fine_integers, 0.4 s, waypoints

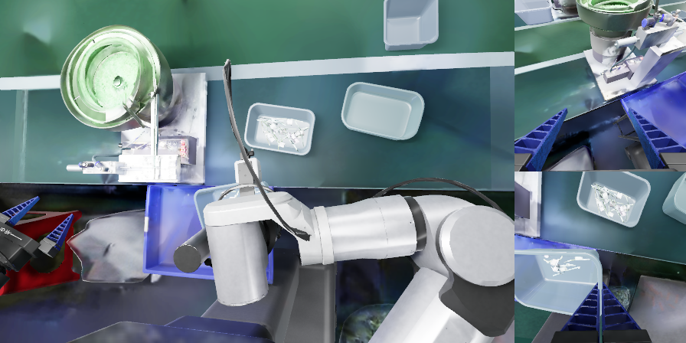R 258 -95 178, 18 4 -98, 20 -98 0, 5. L 235 419 199, 75 -30 -59, -36 -93 2, 103. Camera 304 -203 853, 4 20 -98, 2 -98 -20
25838,-9502,17840,-30945,-3166,-2925,492,23466,41946,19906,26059,-4774,13139,10340

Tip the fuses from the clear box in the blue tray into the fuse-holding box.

27091,-11272,19737,-30940,-3332,-3403,0,23466,41946,19906,26059,-4774,13139,10340
